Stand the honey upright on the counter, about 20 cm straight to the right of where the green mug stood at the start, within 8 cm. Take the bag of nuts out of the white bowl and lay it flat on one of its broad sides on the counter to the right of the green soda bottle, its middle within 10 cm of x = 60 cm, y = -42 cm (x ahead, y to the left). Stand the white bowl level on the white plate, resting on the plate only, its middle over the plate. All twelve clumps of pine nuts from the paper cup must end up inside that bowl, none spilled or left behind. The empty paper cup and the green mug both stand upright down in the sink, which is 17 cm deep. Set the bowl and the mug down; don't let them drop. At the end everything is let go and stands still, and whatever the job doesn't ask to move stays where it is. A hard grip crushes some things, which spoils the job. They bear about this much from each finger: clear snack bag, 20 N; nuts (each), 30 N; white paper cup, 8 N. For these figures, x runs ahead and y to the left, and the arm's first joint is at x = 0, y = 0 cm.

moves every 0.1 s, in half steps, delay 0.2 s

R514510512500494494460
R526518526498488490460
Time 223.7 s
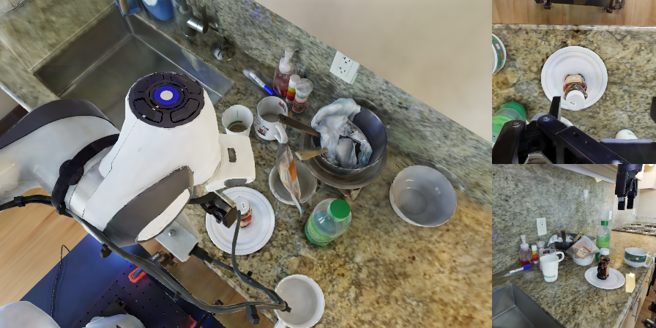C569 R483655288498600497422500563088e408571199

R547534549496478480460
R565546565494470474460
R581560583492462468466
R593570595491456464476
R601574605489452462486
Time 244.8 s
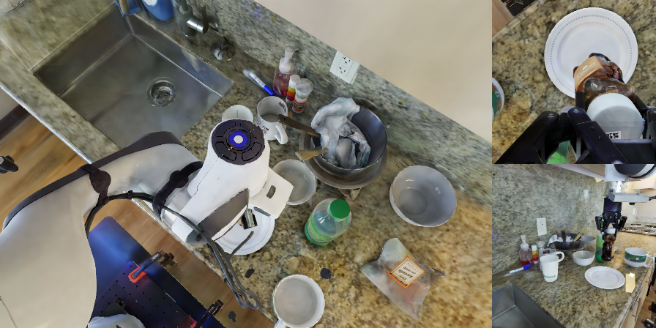C569 R501683295500600502474498596047e426567216

R518490492
R518492494
R518492494
R518492494
R518492496
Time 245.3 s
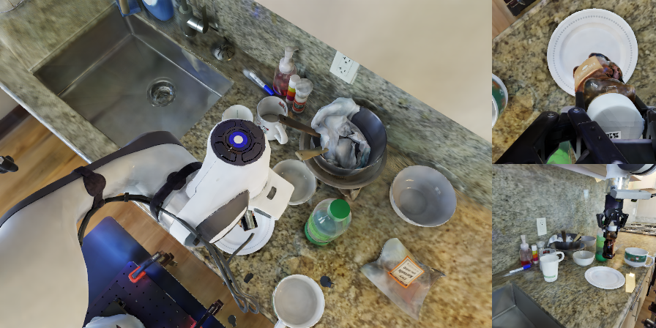C569 R501682295500600502473498596047e425567215

R514496498
R508500500
R504504502
R502506502
R500506502
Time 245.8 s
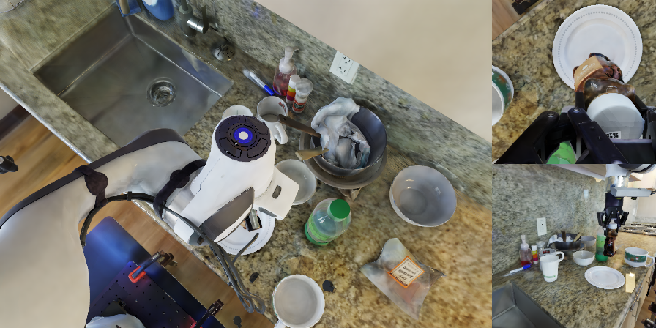C569 R503680294500600500473500596047e426567215

hold
hold
hold
hold
hold
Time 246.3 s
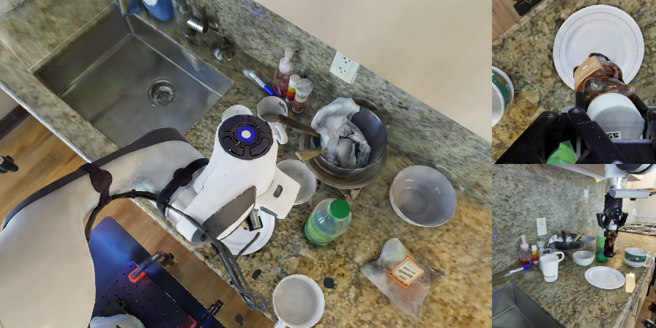C569 R503681294500600499474501596047e427567216

hold
R514498482502504500490
R529496462502508500490
R557494427502514500490
R577492399502518500490
R594490373502520500490
R600488359502522500490
R602486353502522500490
R602486355500522500490
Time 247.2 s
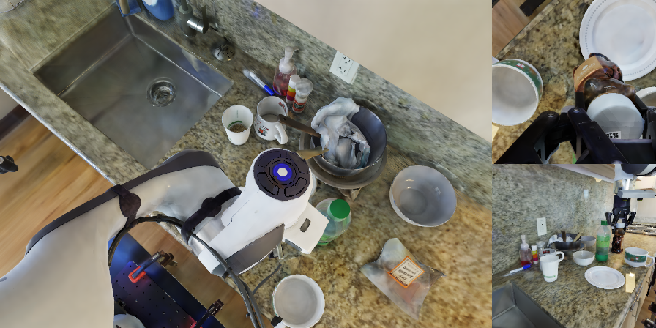C569 R518681276500600500487500599047e428567214

R602490357500522502490
R606496361500522502490
R612508364498522502490
R618516366498520504490
R624532374498520504490
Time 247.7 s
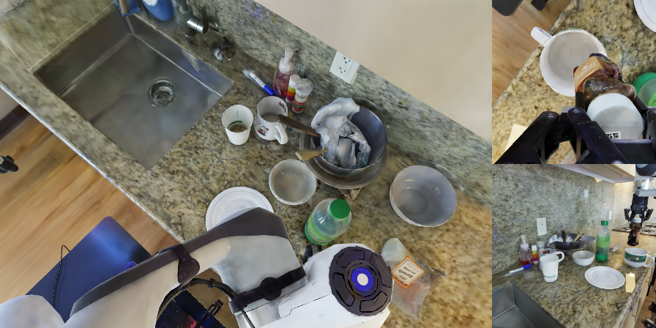C569 R538678247502600501505499600047e432567214

R632546382500522504490
R636562394500520504490
R639576402500520502490
R621584422500514500490
R603590439498512500490
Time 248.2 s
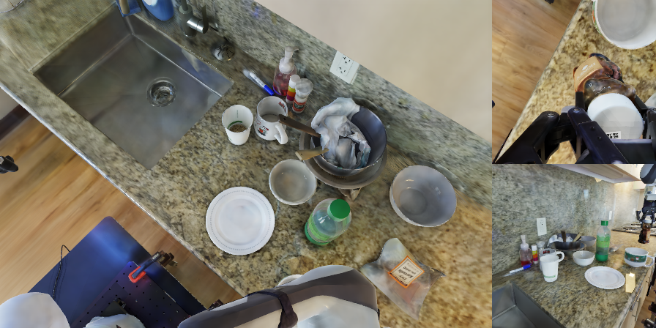C569 R558684223500600500520500598047e448570221

R575590461498506500490
R552588479
R534584490
R522582498
R516570502
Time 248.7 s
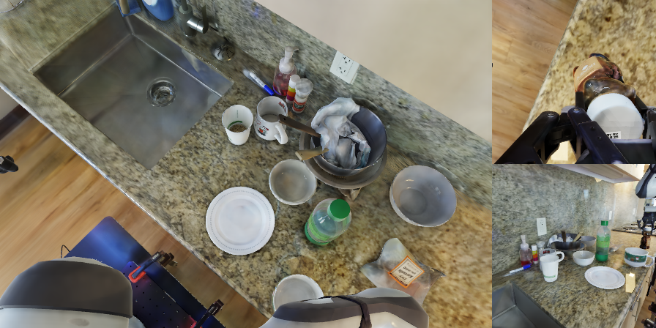C569 R570700215498600498526502597047e466578229

R512558502
R510536502504500496490
R510518500506500496490
R510506500506500496490
R510502500506498496490
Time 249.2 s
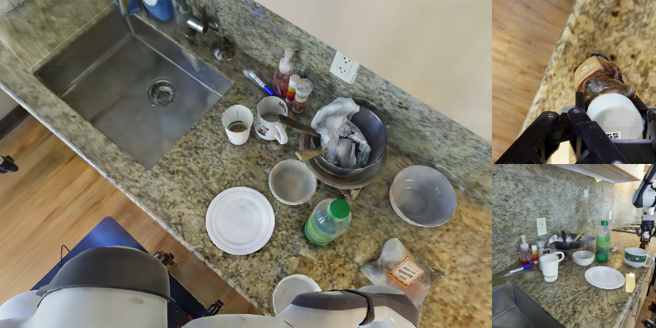C569 R571710215498600498526503596047e472582232

R508502502504498496528
R506504504504498496528
R504504504504498496528
R500506502502500498520
R496506500502500500511
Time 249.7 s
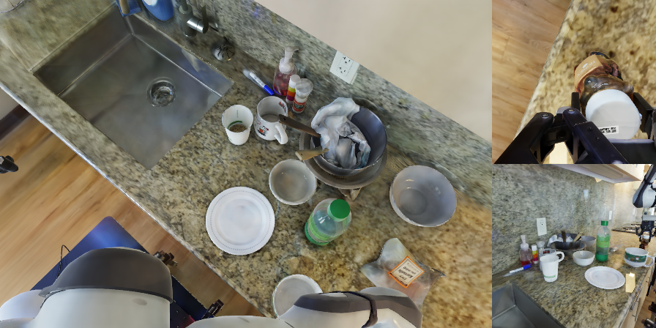C569 R572709215500600499526501597064e472582232

R494506500
R494506500
R494506500
R494504500
R496504500
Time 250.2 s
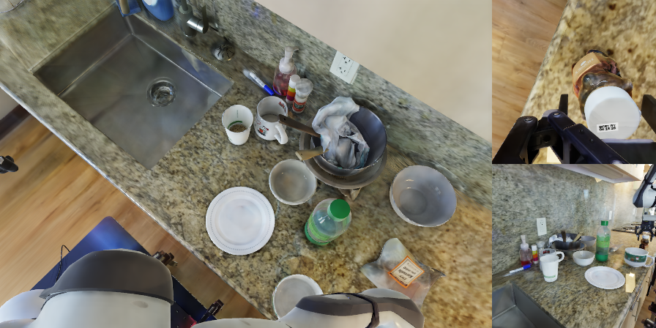C569 R572710215500600500525500597075e472582231

hold
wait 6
R500478500
R500456500
R500418500
R496382500
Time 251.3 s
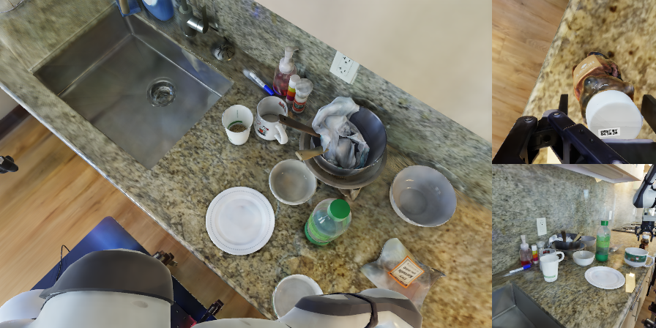C569 R572710215500600500526500597075e471581231

R464378523498484502465
R431388547498470504465
R395432575498454504468
R369474592498444504479
R353502598498436504489
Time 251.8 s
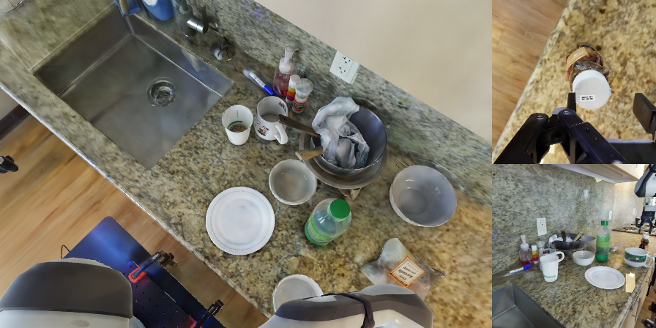C569 R570693221502600500513499599051e461575228

R351514600498432502500
R355516598500430500500
R359514598500428498500
R367510590502432498500
R375508586502434498500
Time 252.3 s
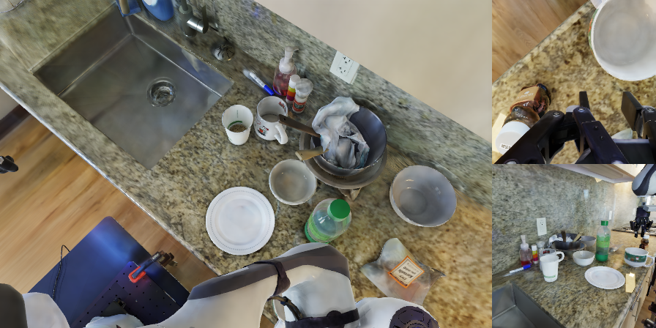C569 R546696241499600500471500596039e447569223

R395504571500444498500
R411502557500452496500
R437498537500466496500
R456496521500474496500
R474492506500484496500
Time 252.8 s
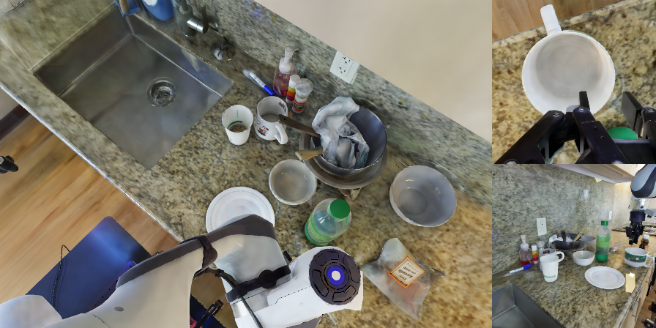C569 R527700256499600500441499581039e437567220

R486490498500492498500
R494490496
R496490496
R498492496
R496492496
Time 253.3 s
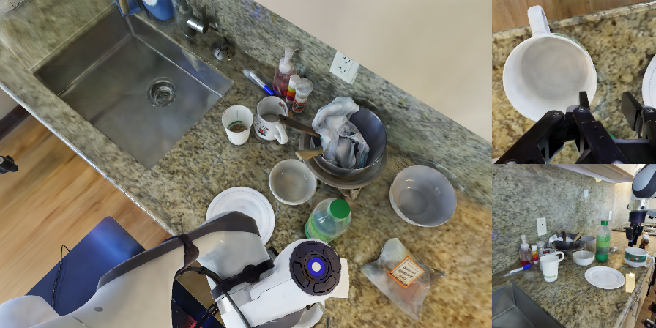C569 R524699258499600501436499577039e435567218

R496492496
R496494496
R496496496
R498498496
hold
hold
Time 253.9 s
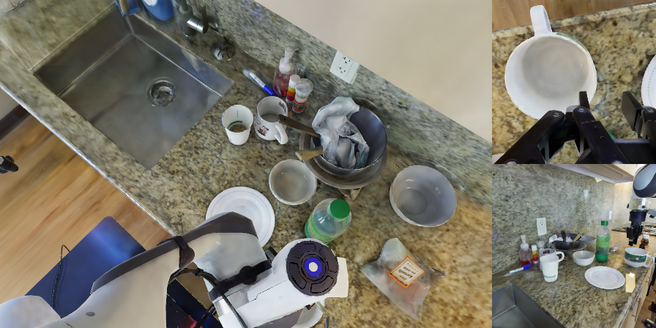C569 R524698257500600501435500576039e434567217

hold
hold
hold
hold
hold
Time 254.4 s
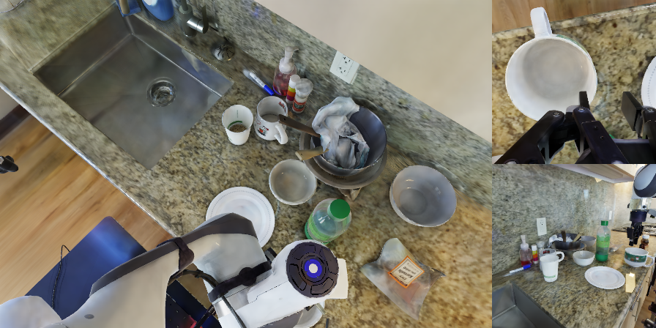C569 R524699257500600501435499576039e434567217

hold
R504522502
R504542502
R506566502
R506586504
R508596504
R508600506
R510586504
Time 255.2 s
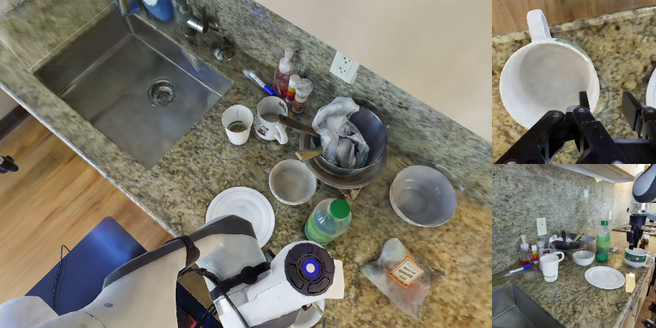C569 R523706257499600499436500577039e439568221

R510572502
R510548500
R510530500
R510516502502496496460
R512510504502496496460
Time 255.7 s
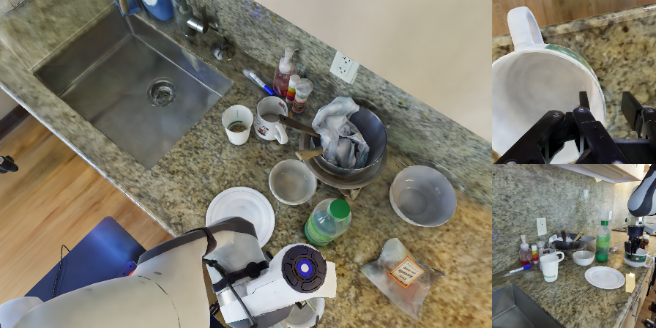C569 R523717257498600499437500578039e446570228

R510510504504496496464
R508510502502496498474
R504510500502498500484
R500508498500498500495
R498508498
